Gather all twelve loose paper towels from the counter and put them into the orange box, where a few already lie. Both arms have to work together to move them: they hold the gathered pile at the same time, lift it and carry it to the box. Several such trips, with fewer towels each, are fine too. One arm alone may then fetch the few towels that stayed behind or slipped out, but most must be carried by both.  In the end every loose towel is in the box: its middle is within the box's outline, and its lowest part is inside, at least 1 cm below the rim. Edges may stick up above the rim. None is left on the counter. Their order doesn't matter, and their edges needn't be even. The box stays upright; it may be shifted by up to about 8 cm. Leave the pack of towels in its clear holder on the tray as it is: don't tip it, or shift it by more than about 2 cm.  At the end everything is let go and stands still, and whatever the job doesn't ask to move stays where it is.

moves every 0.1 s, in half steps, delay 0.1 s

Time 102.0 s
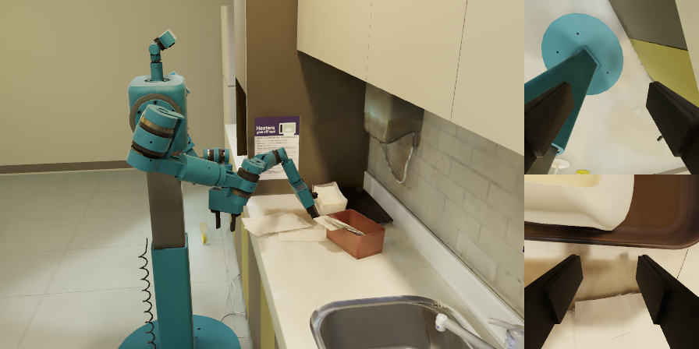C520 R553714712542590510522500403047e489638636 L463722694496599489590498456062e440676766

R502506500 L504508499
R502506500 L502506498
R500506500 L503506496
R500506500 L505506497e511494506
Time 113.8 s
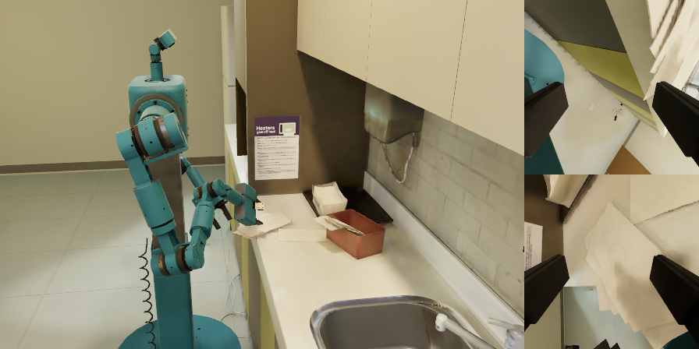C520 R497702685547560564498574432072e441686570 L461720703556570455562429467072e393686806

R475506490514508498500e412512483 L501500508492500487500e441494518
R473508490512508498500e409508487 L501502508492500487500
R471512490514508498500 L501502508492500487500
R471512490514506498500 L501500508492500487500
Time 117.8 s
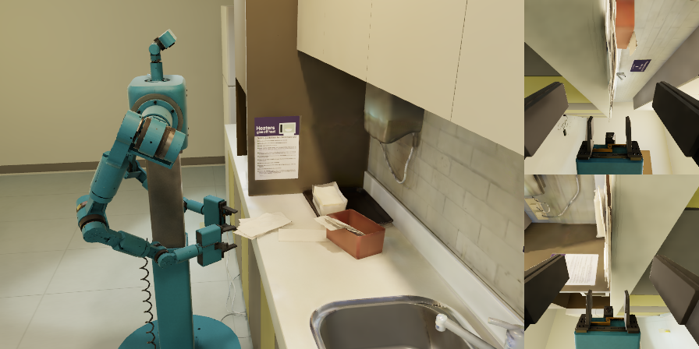C520 R473721678577501564501600498072e365673597 L472720710579501439501400500072e349679767

R503500505 L502500498
R503500505
R504500503 L504500499
R504500503e510508487 Le505504519
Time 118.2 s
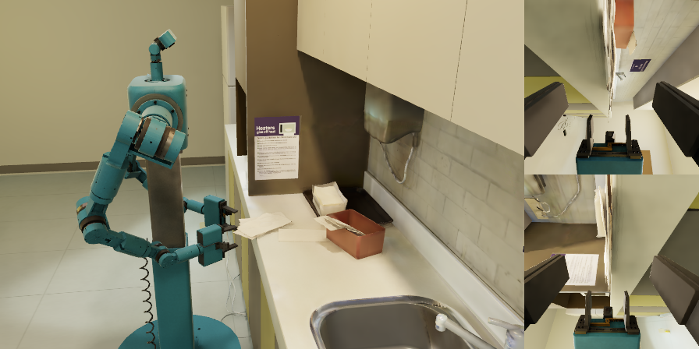C520 R474721678577500564501600498072e366673596 L473719710579500439500400500072e349679767

R503500505e511508483 Le505504521
R501498506 L501500496
R504498503
R502500502
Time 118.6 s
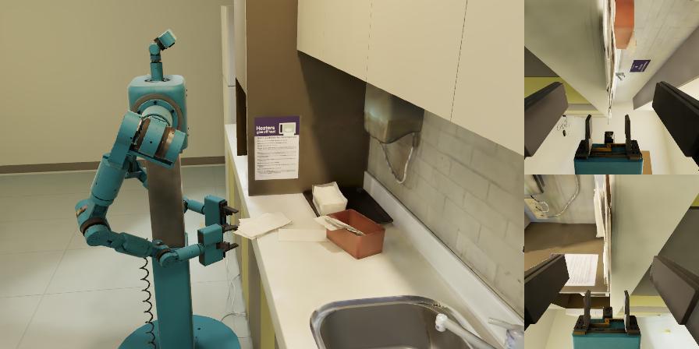C520 R475721679577501564501600498072e368674595 L473719710579501439501400500072e349680768

hold
hold
hold
hold
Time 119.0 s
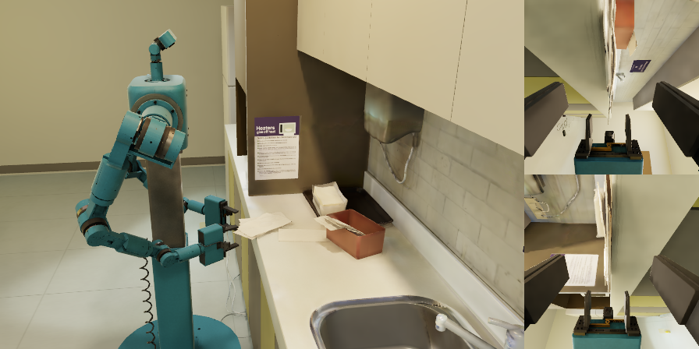C520 R475721679577501564501600498072e368674595 L473719710579501439501400500072e350680769

hold
R510500503500500500493 L509500493500500498493
R517498509500500500493 L518500486500500498493
R519498511500498500487 L519500483500500500487
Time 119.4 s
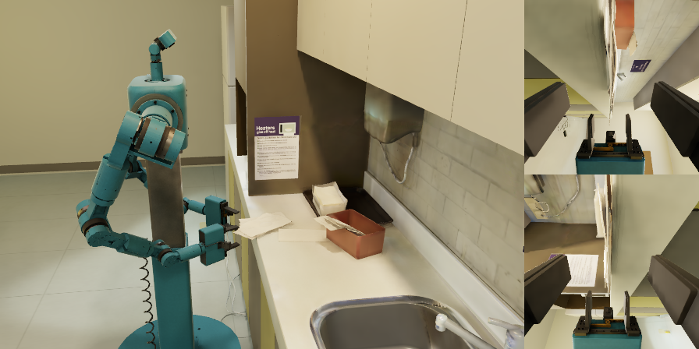C520 R477721680577500564501600498066e369675595 L475719709579500439500400500067e351680768

R519498511502498500488e521514493 L519498483500500500487
R511498506500500500494 L511500492498500500493
R509498507 L509500493e511506510
R513500508 L512500490e513506510
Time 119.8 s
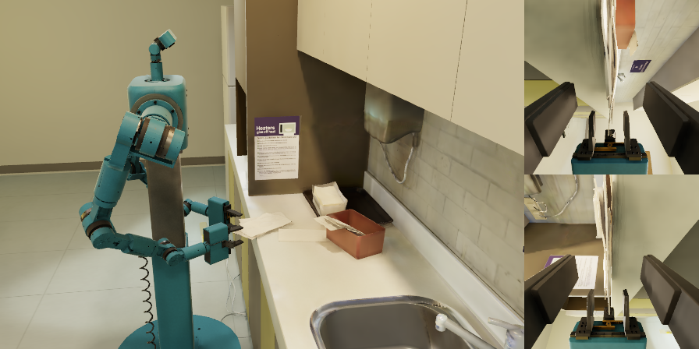C520 R480721682576501564500600498055e372677595 L478719706580500439500400501056e354682767

R513500506e517510492 L510498485
R511498506502498500500e518510488 L512500490
R509498507 L511500492
R509500505 L509500491
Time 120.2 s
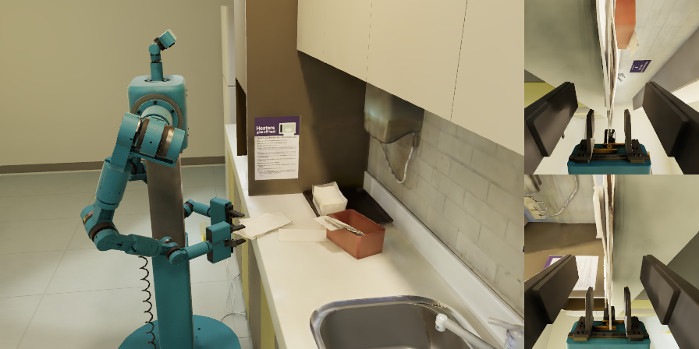C520 R483720683576500565501600499054e375678595 L481719704579500439500400501056e356683767

R509500505 L507500493
R509498505 L507500493
R507498505e512506490 L507500493
R506500503e514508488 L507500493e508504511
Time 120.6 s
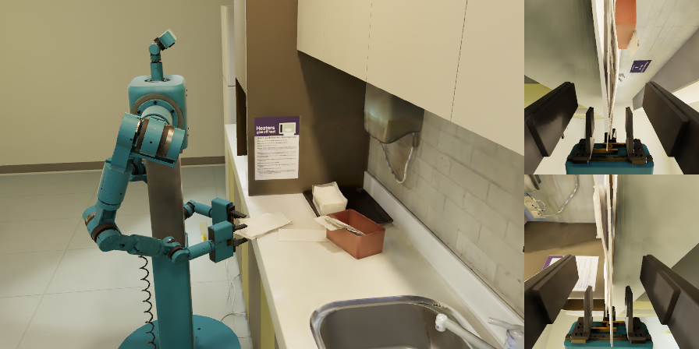C520 R484721684576501565500600499054e376679595 L482719702579500439500400501056e358683766

R506500503 L507500495e508504513
R506500503 L503500492
R503500505 L505500497
R504500503 L505500497
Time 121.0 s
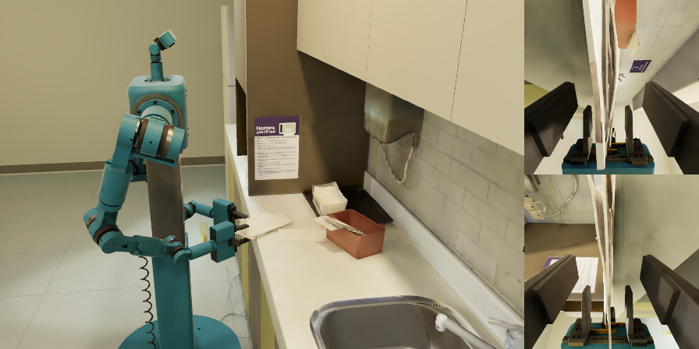C520 R486720685576500565501600499054e378680594 L483719701579500439500400501056e359684767

R504500501 L503500496
R504498503e510506489 L503500496
R504498503e512506488 L505500497
R501498504 L505500497e504502511
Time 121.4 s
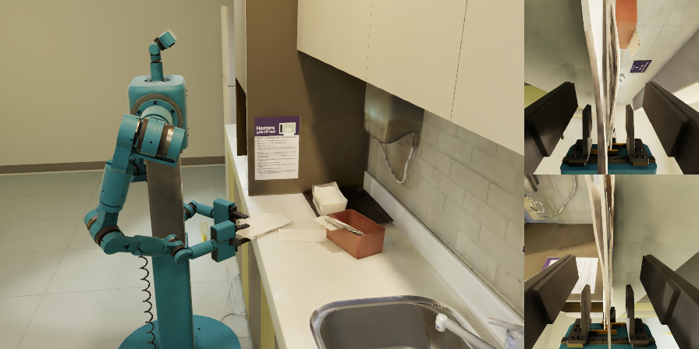C520 R486720686576500565500600499054e379681593 L484719701579500439500400501056e360684767

R504500503 Le504504513
R504500501500498500500 L501500496
R504500503 L505500497
R504500503 L505500497
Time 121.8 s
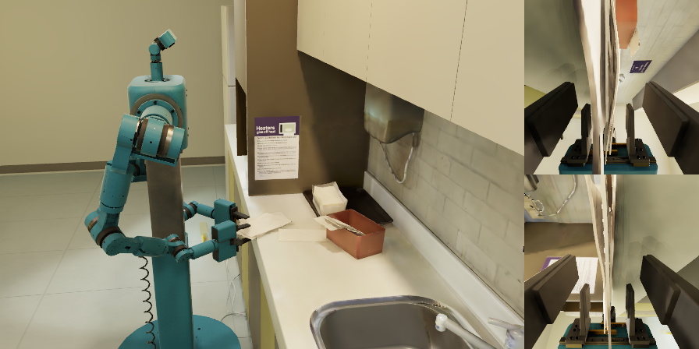C520 R487720686575500566501600499054e380681593 L485719700579499439500400501056e361684768

R504500503 L503500496
R504500503 L503500496
R504500503 L505500497
R502500500502500500493 L502500498500500500493
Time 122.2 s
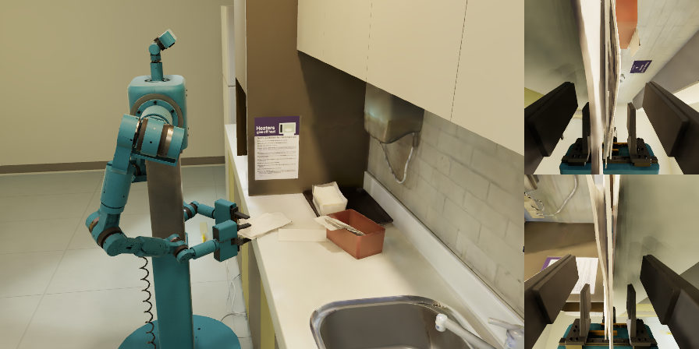C520 R488720686575500566501600499054e381682593 L486719699579500439500400501056e362684767

R500500500502500500493e505502493 L500500500500500500493
R500500500500500500487 L500502500500500500487
R500498500498500500487 L500500500500500500487
R500500500500500502487 L500500500500500500487
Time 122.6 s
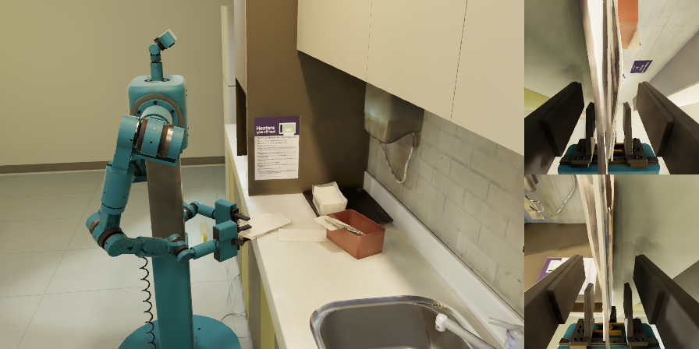C520 R488720687575500566500600499038e382682592 L486720699579500439500400501040e362685767

R500500500502500500487 L498500500500500500487
R500500500500500500487 L500500500500500500487
R500500500500500500487 L500502500500500500487e501502510
R500500498500500500487 L500500500500500500487
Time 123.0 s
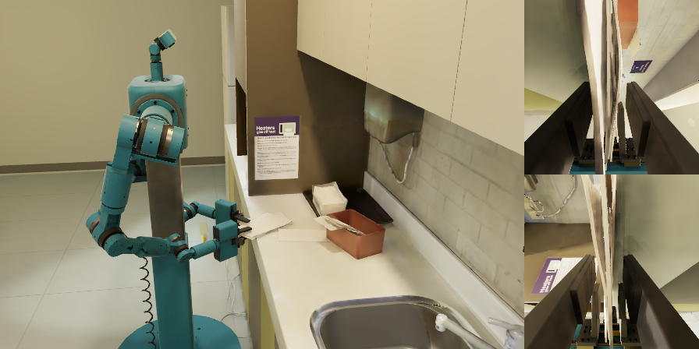C520 R488720686575500566500600500019e382682592 L486719699579499439500400501022e362685767

R500500500500500500489 L498500498502502500488
R500500500500500500491 L500500500500500500490
R500502500500500500494 L500500500500500500492
R500500500500500500494 L500500500500500502494
